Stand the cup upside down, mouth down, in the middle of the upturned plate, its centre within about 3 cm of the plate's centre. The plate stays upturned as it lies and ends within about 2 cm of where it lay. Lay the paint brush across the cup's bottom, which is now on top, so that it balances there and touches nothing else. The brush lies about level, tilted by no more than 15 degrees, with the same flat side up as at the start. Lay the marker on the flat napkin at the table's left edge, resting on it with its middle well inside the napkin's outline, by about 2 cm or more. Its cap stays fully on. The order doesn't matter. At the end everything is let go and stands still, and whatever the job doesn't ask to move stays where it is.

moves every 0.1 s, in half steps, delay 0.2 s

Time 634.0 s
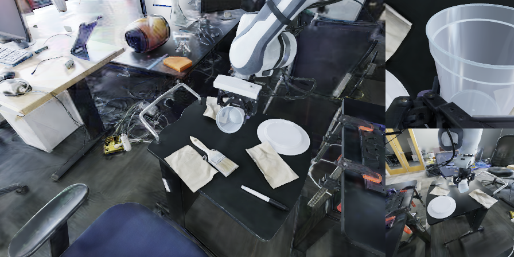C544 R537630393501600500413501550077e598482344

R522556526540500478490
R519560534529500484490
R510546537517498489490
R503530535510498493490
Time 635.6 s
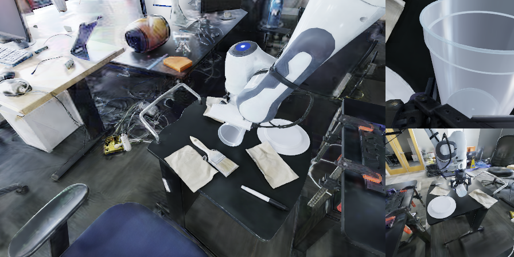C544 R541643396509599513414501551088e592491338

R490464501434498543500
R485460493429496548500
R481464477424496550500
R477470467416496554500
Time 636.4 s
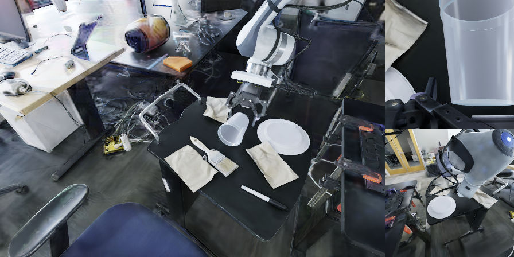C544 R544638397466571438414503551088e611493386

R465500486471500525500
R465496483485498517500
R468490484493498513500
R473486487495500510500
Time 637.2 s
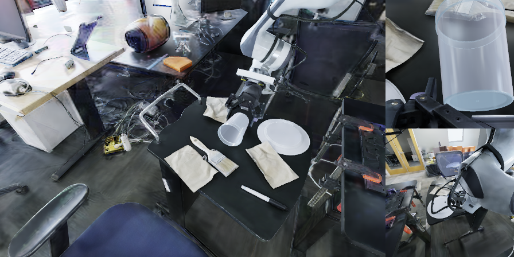C544 R540638396458555427413501550088e614502396

hold
hold
hold
hold
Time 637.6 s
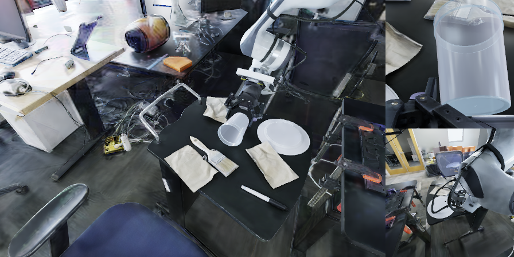C544 R540638396458554427413500550088e614502396

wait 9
R500500497
R499498493
R495498486
R492498480
R493498481
R495498486
R497498494503500500460
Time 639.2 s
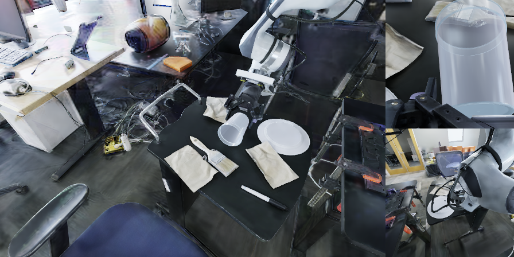C544 R539638394458554427413501550088e613502395

R499498499503500500460
R499498501503500500460
R499498501503500500460
R499498501503500500460
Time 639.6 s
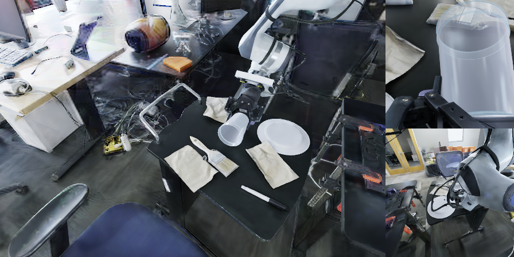C544 R539638393459553426413501549075e613502395

R499498501503500500460
R500496500
R501496501
R503474500
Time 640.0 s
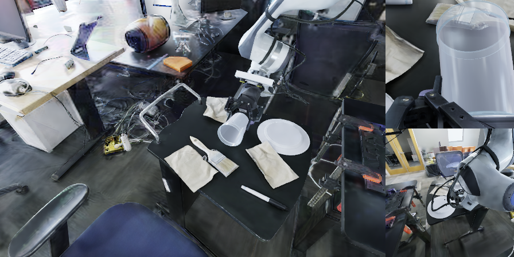C544 R539638393459554427413501549075e613501394

R503452500
R513416499513500493490
R521388499523500486490
R550382494543502470490
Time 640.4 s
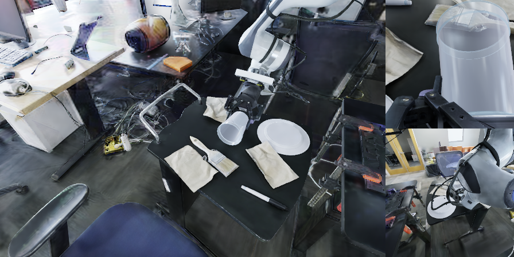C544 R538634393458555428413499549075e614496391

R575384487561502456490
R598410479575502448490
R611432475581504446490
R617456475584504446490
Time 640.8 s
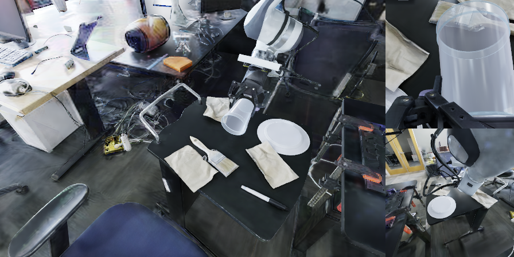C544 R545621395468578446413499550075e618479378

R619474478582506447490
R607484485572506454490
R581488487556508466490
R570490492550508472490
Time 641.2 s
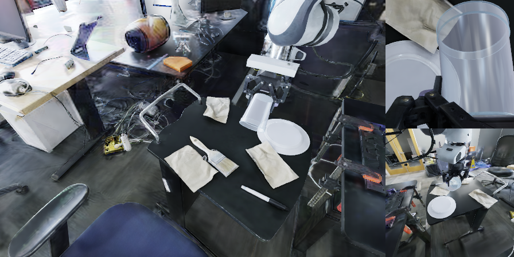C544 R561617393494599486413502549075e623464358

R555492500542508477490
R556492504545508474490
R547492506540506478490
R559490507552506470490
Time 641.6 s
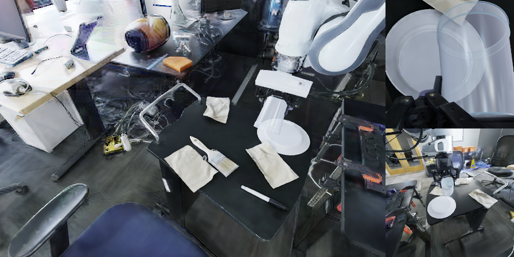C544 R570617391508599510414502550075e625461348

R568494510562508464490
R573496516570508458490
R553510521565508464490
R533522532556506472490
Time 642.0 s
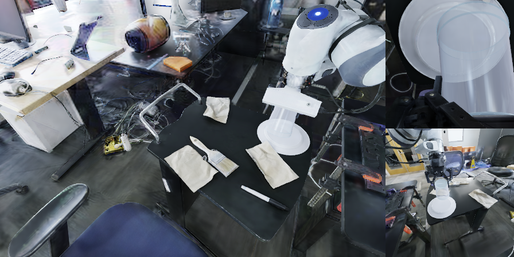C544 R582617387525590536415503552075e622461339

R513528543543504481490
R497526552531502487490
R487516553524502491490
R479506548520500495490e456536465
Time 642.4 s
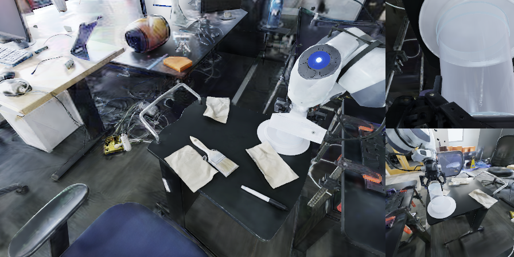C544 R588622386533581548416503554075e616465332

R476500539516500496490e468526469
R476496533513500499490
R477494530511502500490
R478494529511502500490
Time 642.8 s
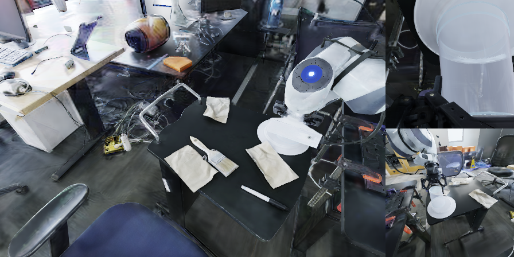C544 R588623388534579551415503553075e612468329

R478494529511502500490
R482494525508502500490
R490496518507502499490
R497498511
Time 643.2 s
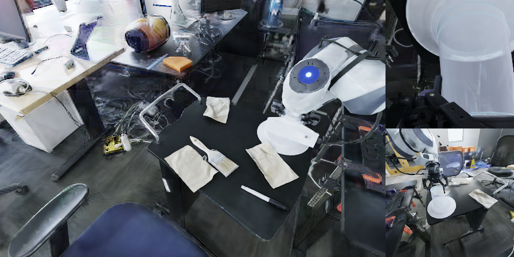C544 R585623390534578553416500554075e611469328

R501498504
R506496500
R504496499
R503496497
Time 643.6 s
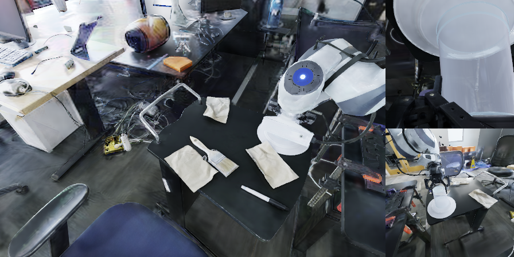C544 R585623392534577554416499554075e609470327

R503496497
R502496496
R502496496
R502498496
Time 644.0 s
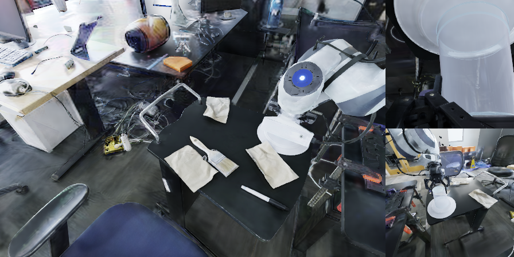C544 R585623392535576555416500554075e609470327

R500498494
R500498494
R502498496
R502498496
R503498497
R503500497
R503500497
R504502499
